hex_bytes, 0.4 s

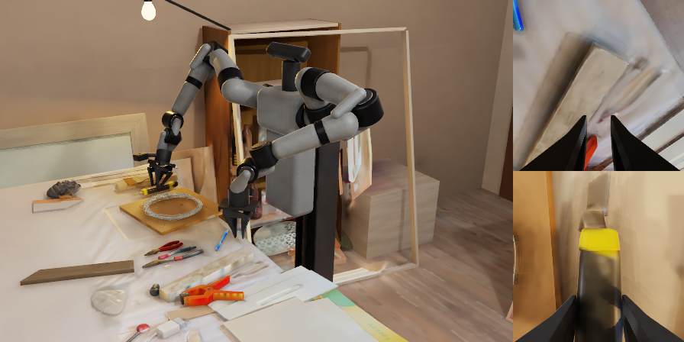R -365 777 1970, -21 90 -38, -60 19 78, 35. L -47 711 1443, 1 100 -1, 98 -1 -20, 19. Base. Camera 805, 0 34 94, 100 0 0

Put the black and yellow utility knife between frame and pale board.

7DF80784C807802800715800800800800800800C68800800800
